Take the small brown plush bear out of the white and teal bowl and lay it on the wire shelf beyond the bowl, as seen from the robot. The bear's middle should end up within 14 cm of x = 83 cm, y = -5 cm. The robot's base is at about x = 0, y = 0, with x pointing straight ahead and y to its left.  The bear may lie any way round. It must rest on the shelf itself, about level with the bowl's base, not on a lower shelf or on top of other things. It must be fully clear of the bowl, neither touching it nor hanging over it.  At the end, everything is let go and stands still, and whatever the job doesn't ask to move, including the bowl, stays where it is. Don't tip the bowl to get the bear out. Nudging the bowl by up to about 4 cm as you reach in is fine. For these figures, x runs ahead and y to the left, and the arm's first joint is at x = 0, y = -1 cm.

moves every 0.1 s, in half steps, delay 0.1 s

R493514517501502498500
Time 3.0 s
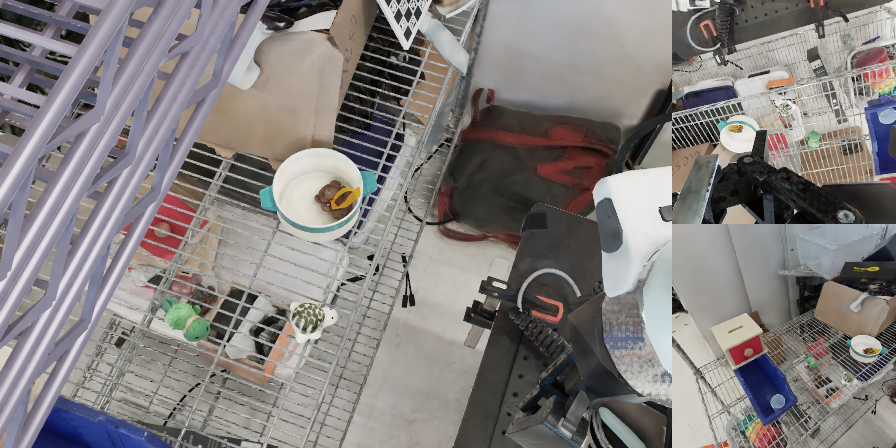C563 R531659298483596521441507420089e660610267

R486530533499502497500
R470556565498506495500
R458576593498508495500
R447596619497510492500
R440610631496508490500
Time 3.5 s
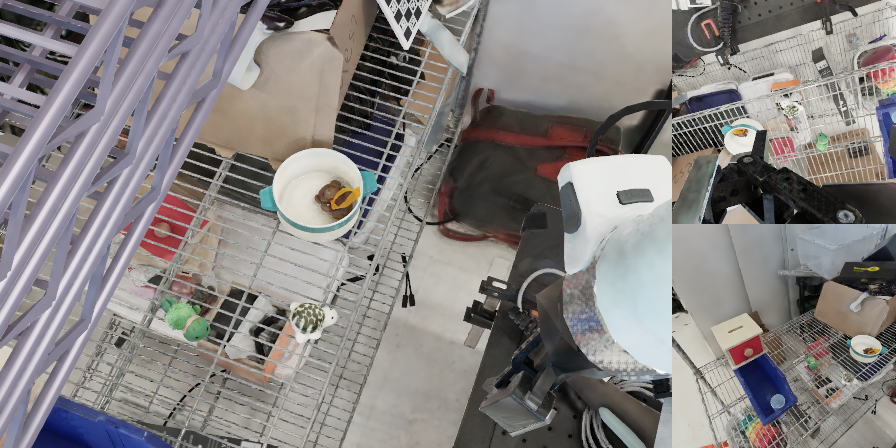C563 R528666306486597520438507422089e655606267

R436616636497508488500
R433618637497508488500
R431618636497508488466
R431618636495508487467
R427614636494508489469
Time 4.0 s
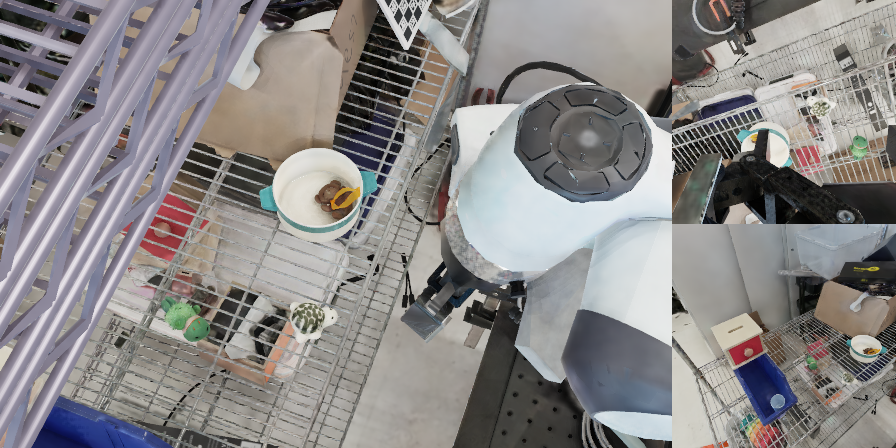C563 R519689330494598520433511427081e632595275

R422612637494510489479
R420614638494510489488
R418618637496512490500
R417620639495512491500
R417624639495514491500
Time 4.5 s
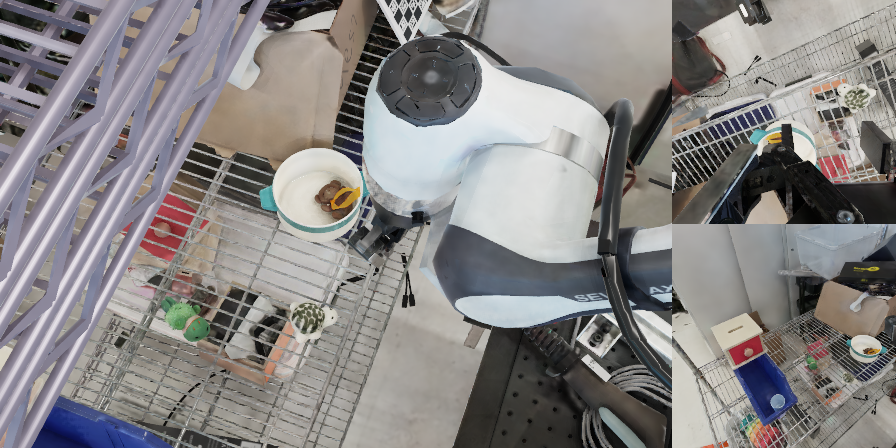C563 R509710353503599517429514430055e604592295

R417624639495514491500
R418626641496514490500
R417626639498514490500
R419628639498514490500
R426620629498512490500
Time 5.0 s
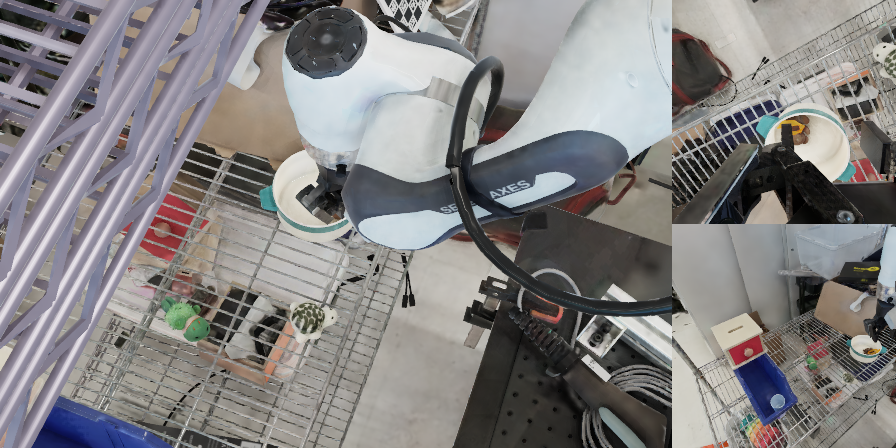C563 R498733376510599513425516436055e580603320

R434610620498512488500
R446590601500510489500
R454572587501508492500
R465550568501504492500
R474532552502502494500
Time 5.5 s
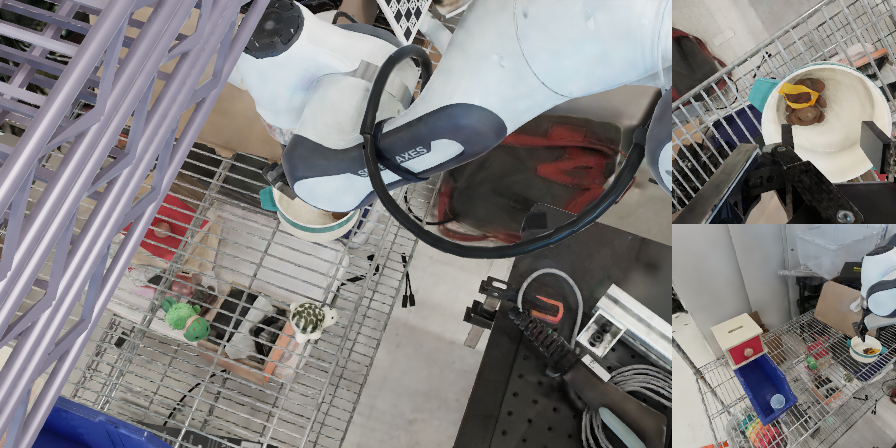C563 R489753393514599510422517440055e566621335

R483512536502500494500
R490500524502500494500
R497492518502498494500
R499490513502498494500
R502490512502498494500
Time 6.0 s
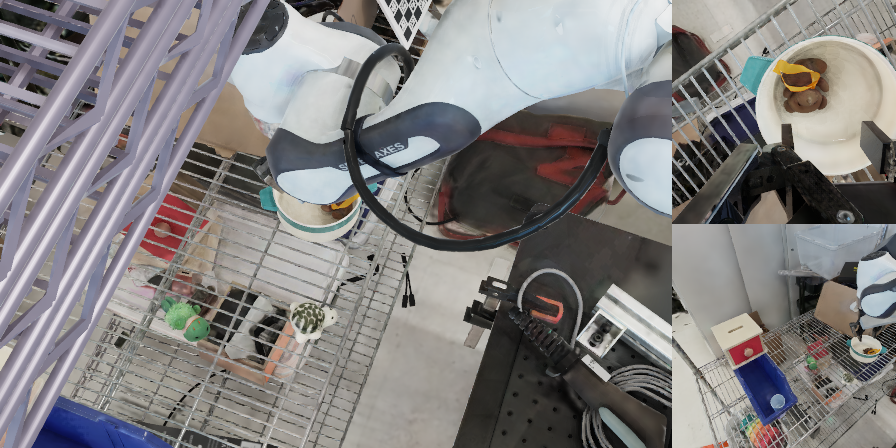C563 R486757397514599510421517441055e562628338

R502490510502498494500
R501492509
R499496506
hold
hold
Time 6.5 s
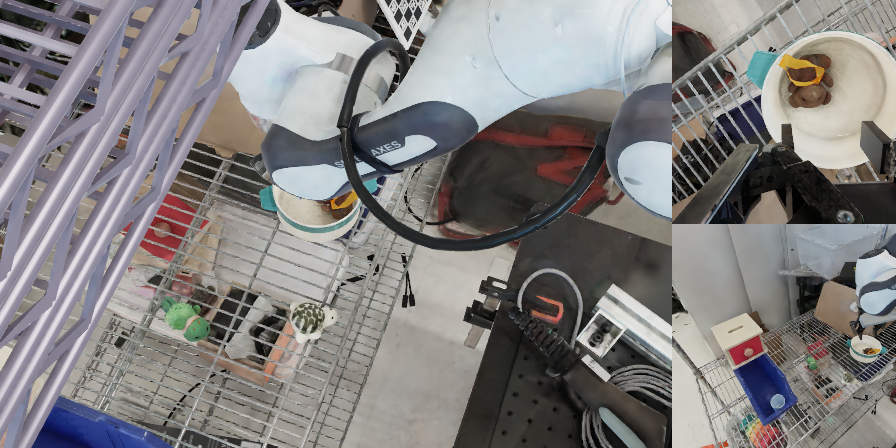C563 R486756399516598511422519441055e562628338

hold
hold
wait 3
R512520492500502500500
R523542486500504500500
R526562489
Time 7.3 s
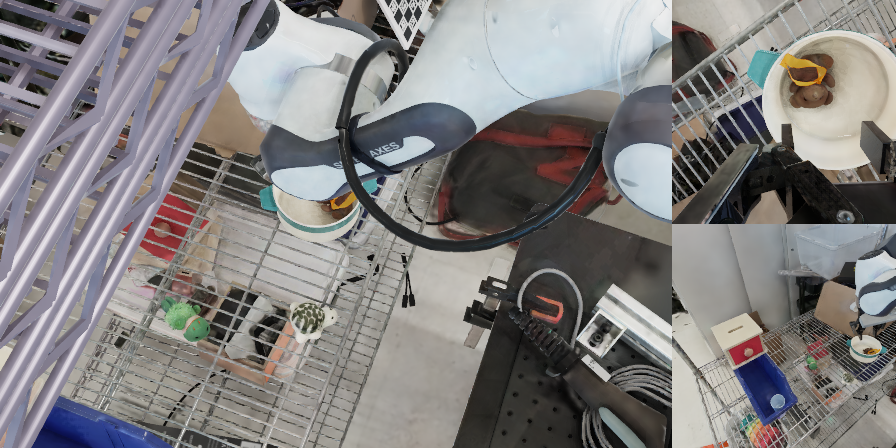C563 R487757399517598511422520441055e562629338

R524576495
R517582501
R512582503502504505500
R507572503502504505500
R503560503502504505500
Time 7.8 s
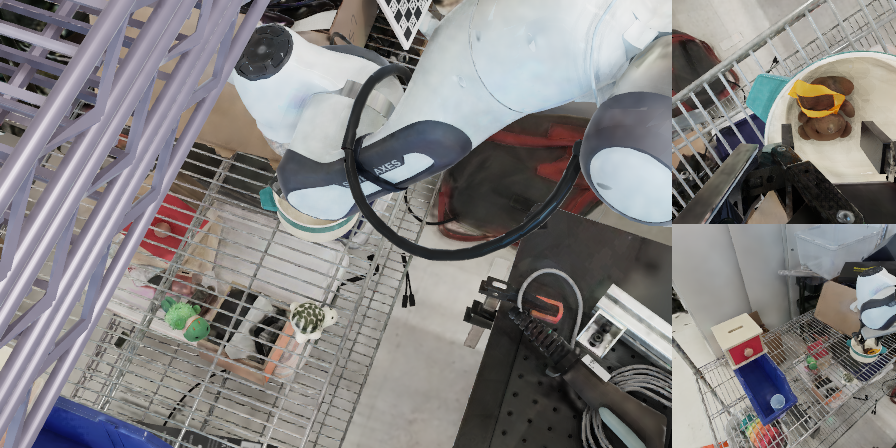C563 R492770398519598509423521440055e560634340

R498542506504504506500
R492528508504504506500
R489514506504504506500
R490508504504504506500
R488504503504504506500
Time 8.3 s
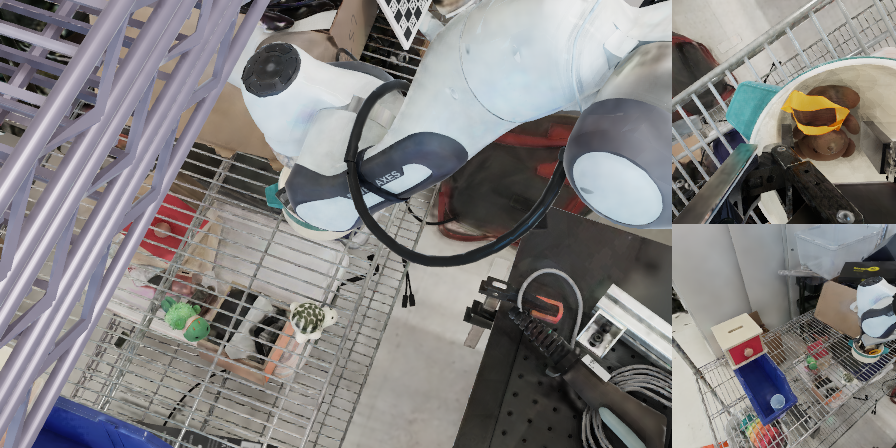C563 R493777399519598509423521440055e558638342

R490504502504504506500
R490504502504504506500
R490504502504504506500
R493504501502504505460
R496502498501502503460
R499500497502502501460
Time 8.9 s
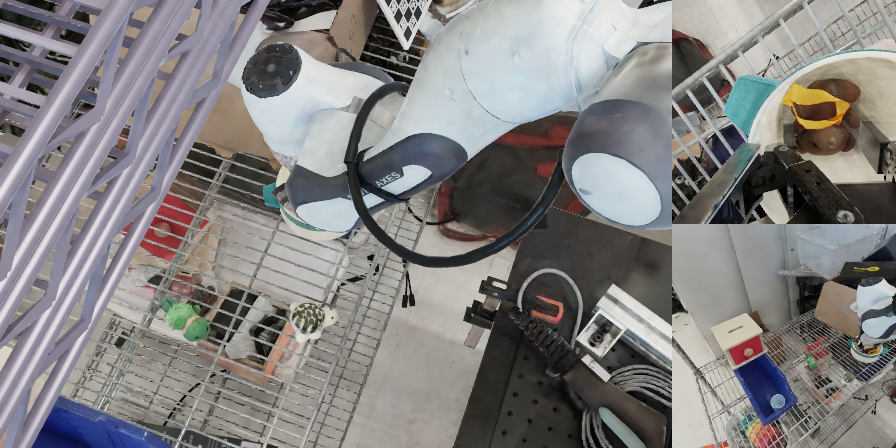C563 R492777399517598510421520442048e558638342

R502498496500500500460
R503496497500500500464
R503496497500500500464
R502484496500500500464
R501470494
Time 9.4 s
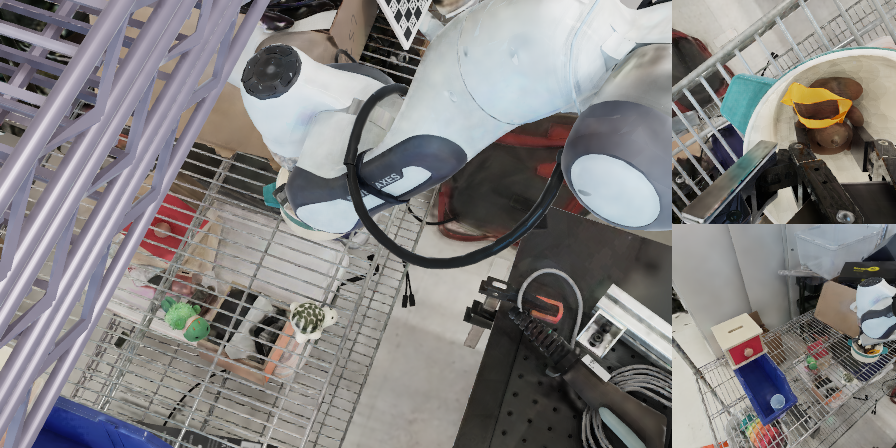C563 R491777399517598511421520442036e558638341

R495444491
R492418488
R495394487
R503380482
R506390475493502495490
R507404468492502494490
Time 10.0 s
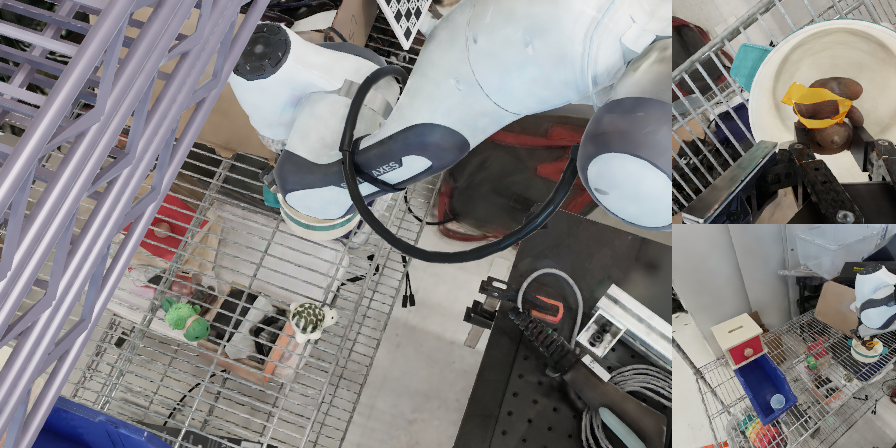C563 R487765401515598514421520442036e559633339

R506430466491500496490
R506452466491500496490
R510470467491500496490
R515480469491500496490
R518484473491500496490
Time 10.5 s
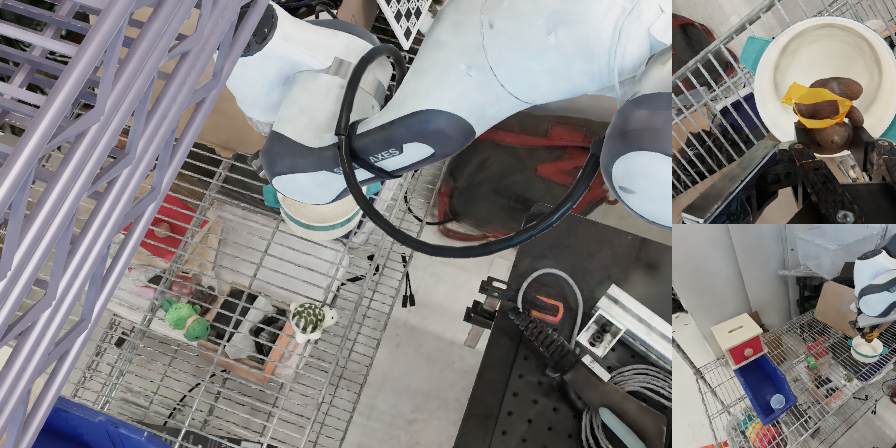C563 R485756400515598515421521443036e561628337

R517484475491500496490
R517484475491500496490
R517482475491500496490
R516484478491500496490
R511486485494498498490
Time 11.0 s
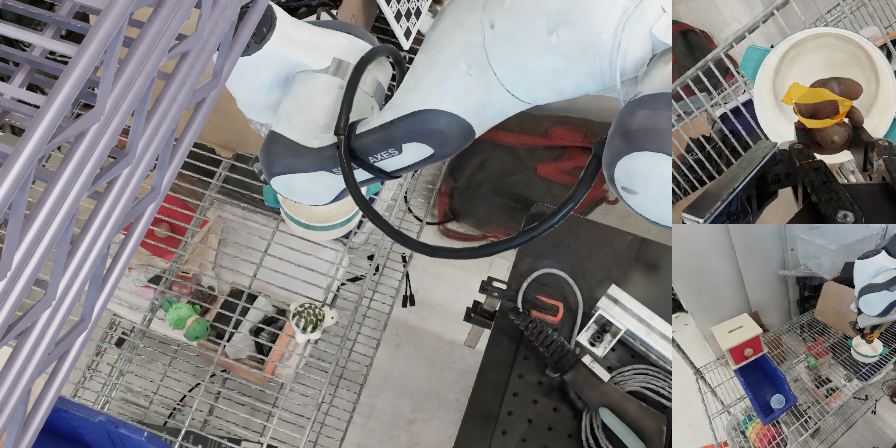C563 R486755398516598512421521443036e561627336

R508492492
R505498498
R504502502
R501504503
R498504504
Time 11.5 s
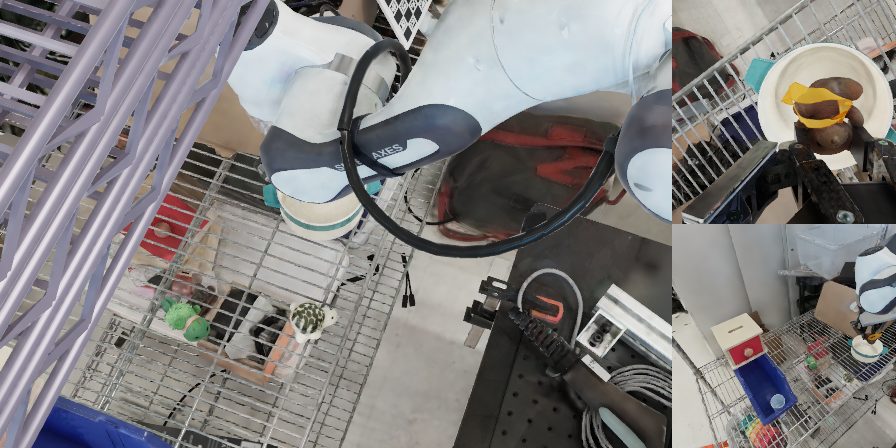C563 R487753396517598511421520442036e562625335

R495502502
R495502502
R495502502
R495502502
R496502505
R496502505
R496502505
R496502505
R496502505
R496502505
R496502505
R497502503
R497504503
R497504503
R497504503
R474502495501500503490
R449498487502500505490
R424496481503500508490
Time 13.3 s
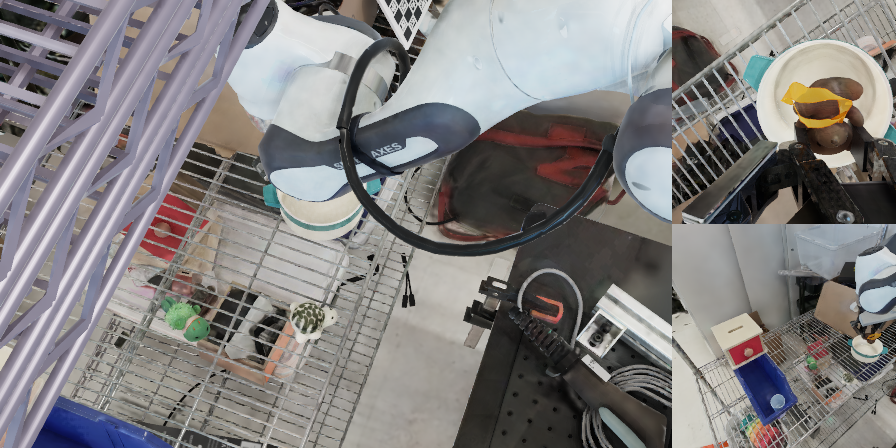C563 R486753397516598511421520442036e562626336

R405496473505502509490
R401498471505504509490
R401504471503504508490
R402510474503504508490
R404512475503504508490
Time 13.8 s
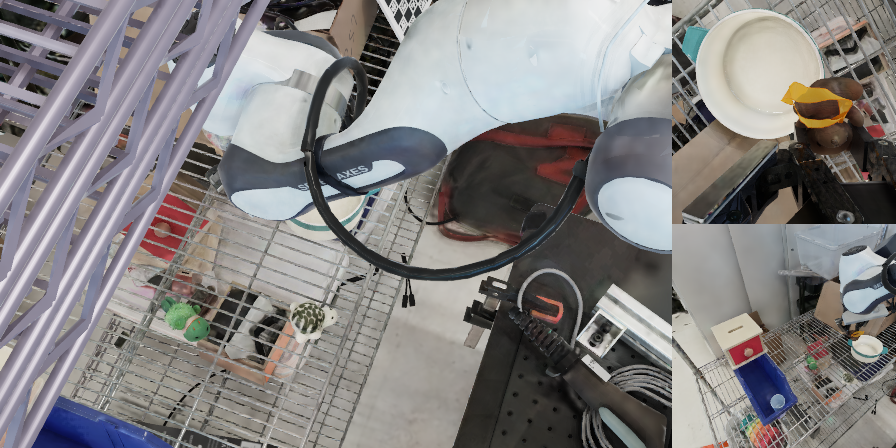C563 R470752392510599514421516441036e557631334

R431512484502504505490
R432522482502504505490
R429532483502504505490
R420540479504504506490
R437532484502504505490
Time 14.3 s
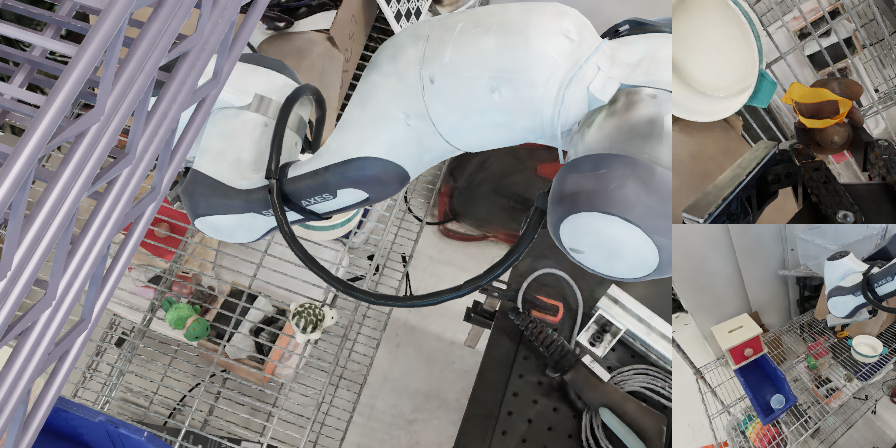C563 R456755389505599516420513441036e551639333

R446548488
R453562493
R460562496502504501490
R468570497
R475572498
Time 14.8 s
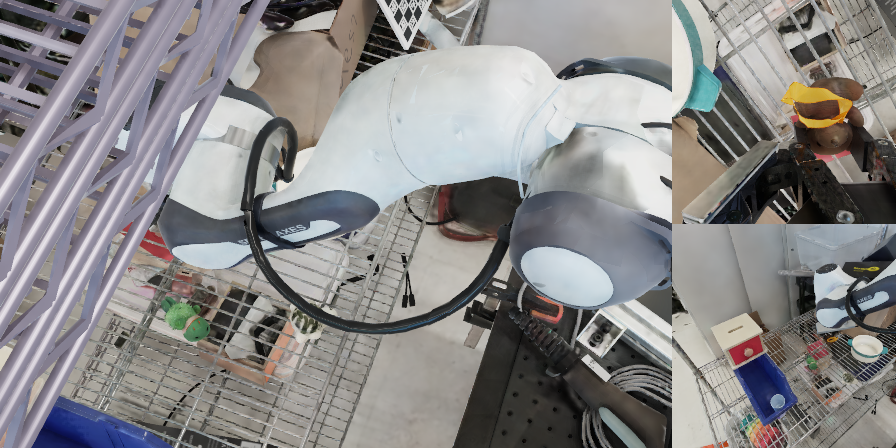C563 R447765386503599516420512441036e546650332

R482558501
R486544503
R489524506
R489510506506504502490
R491502505506504502527
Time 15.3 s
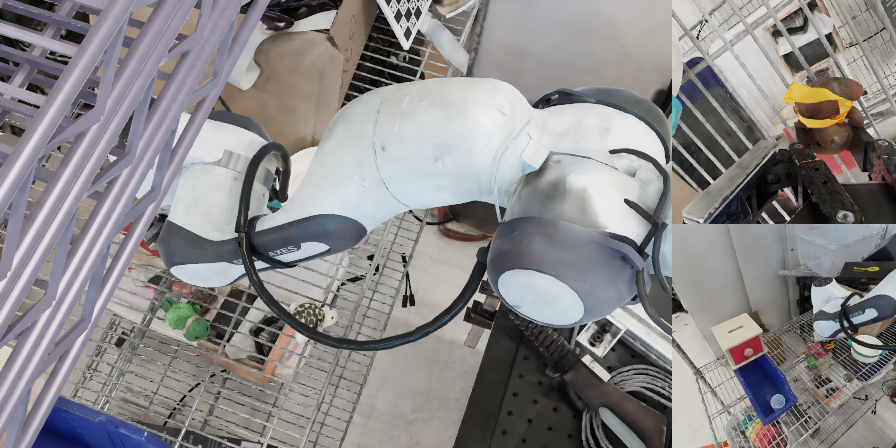C563 R446776385503599515420512442036e543659332

R492498503504502502527
R495498502504502502527
R495498502504502500519
R496480500504502500510
R497464497
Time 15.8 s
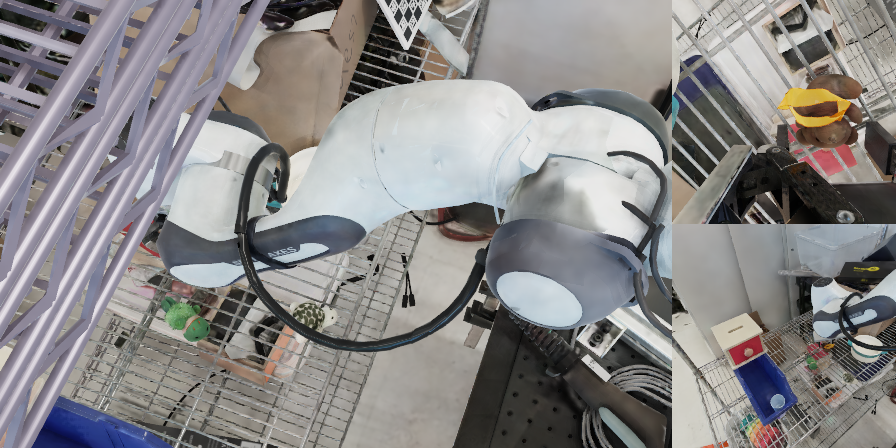C563 R445775386503599516419512442062e543660332

R502434490
R510404487
R520382483501502498527
R532370475498502495527
R543382470497502492525
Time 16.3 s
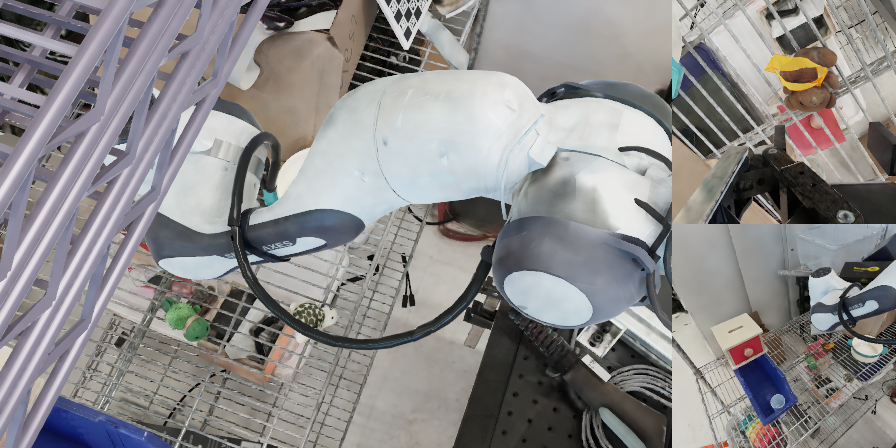C563 R441764386499598518419510442069e544654331

R546398468497502492515
R546430468495502491506
R544456469495502491500
R540478472495502491500
R536488476495500491500
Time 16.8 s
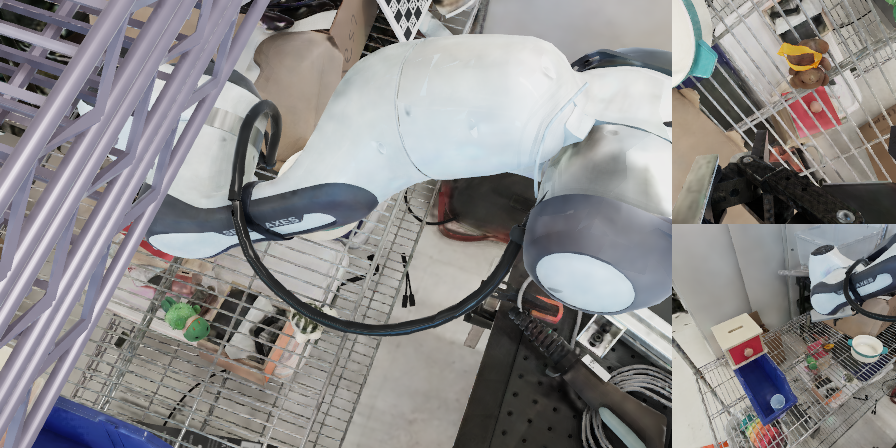C563 R442749385499598519419510443089e547643329

R534492477497500492500
R530492480497500492500
R530488480496502494500
R528488481496502494500
R525488482496502494500
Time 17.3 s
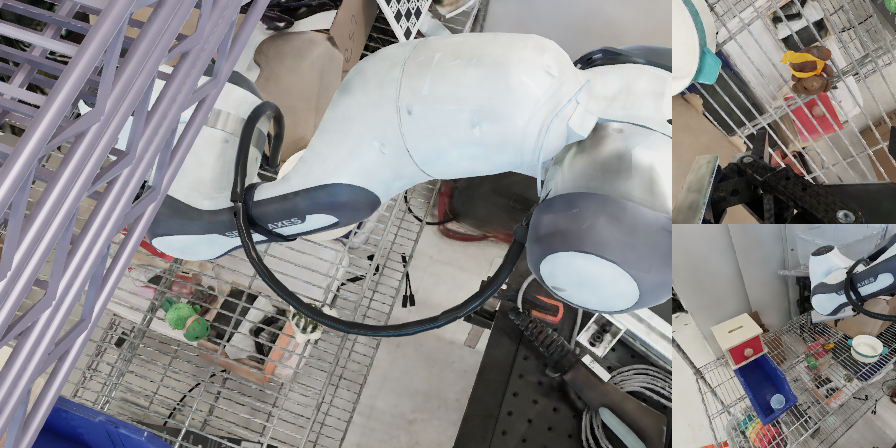C563 R444749384501598518419511443089e547641329

R519490486
R512496492
R506502496
R502506501
R498506504
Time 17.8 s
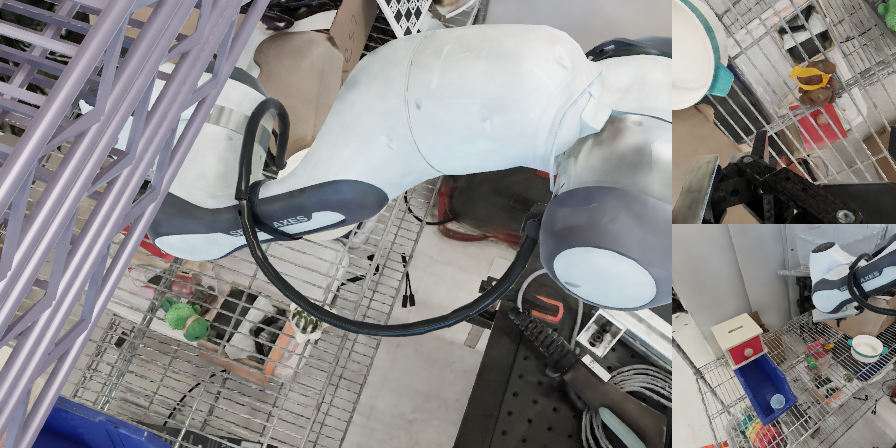C563 R447747381504598517419513443089e548638328

R496504505
R494502504
R492502503
R493502501
R493502501
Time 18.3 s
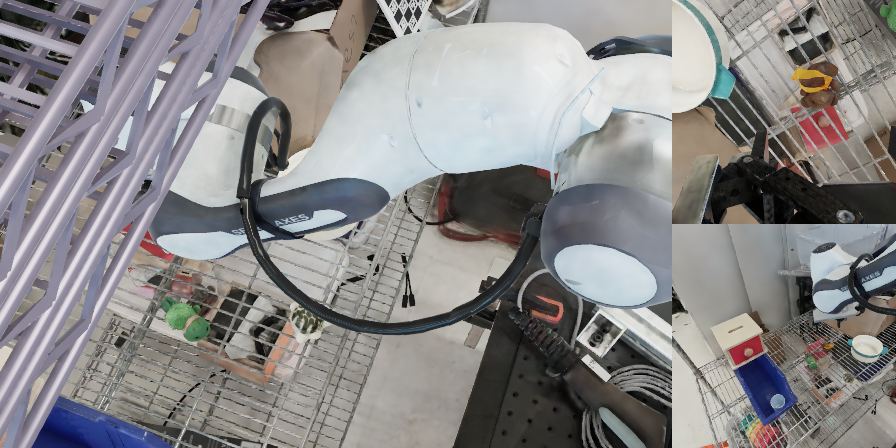C563 R447747381504599516418512443089e549638328

R492502503
R494502504
R494502504
R494502504
R494502504
R494502504
R495504502
R497504503
R497504501
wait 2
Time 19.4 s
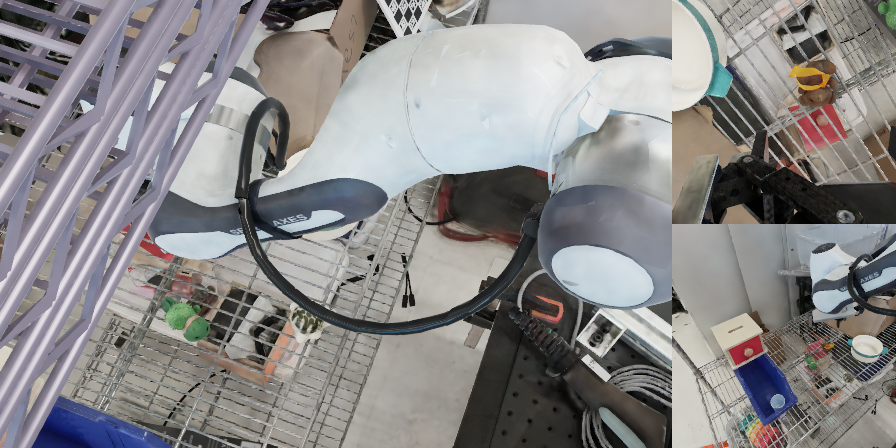C563 R447748382503599516418512444089e548639328

hold
hold
hold
hold
hold
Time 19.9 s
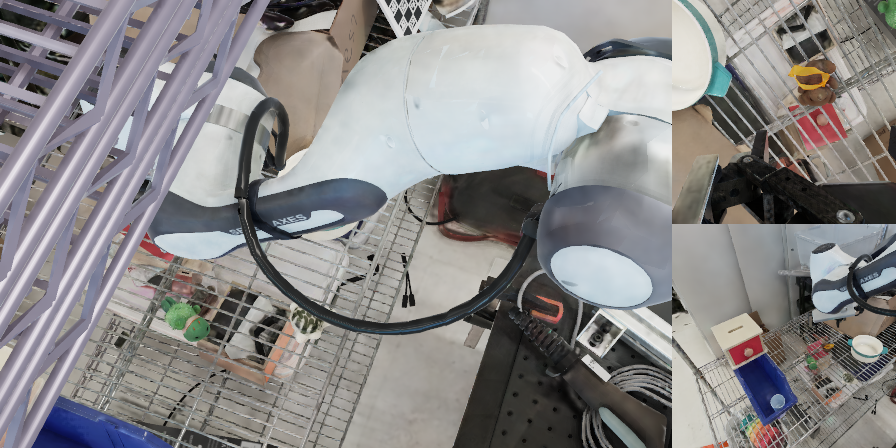C563 R447748382503599517418512444089e548639328

hold
hold
hold
hold
hold
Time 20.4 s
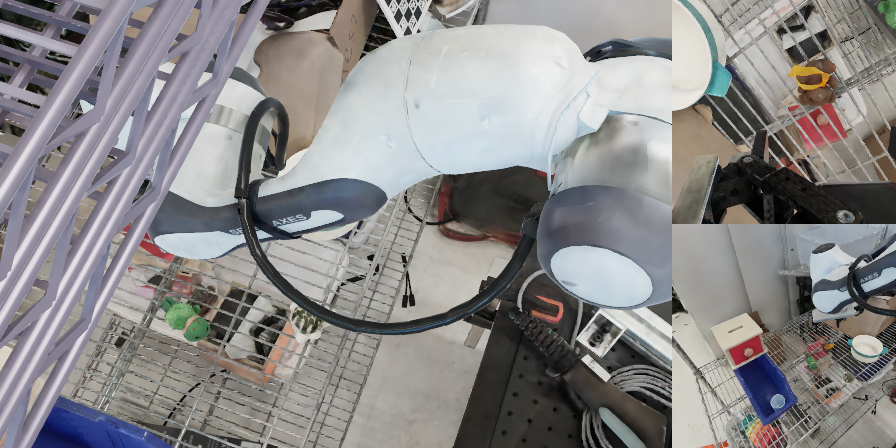C563 R447748382503599517418512444089e548639328

hold
hold
hold
hold
hold
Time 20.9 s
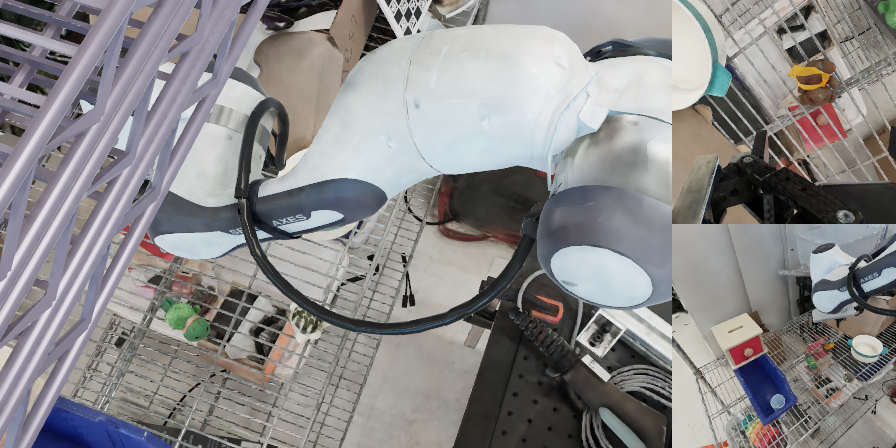C563 R447748382503599517418512444089e548639328

done
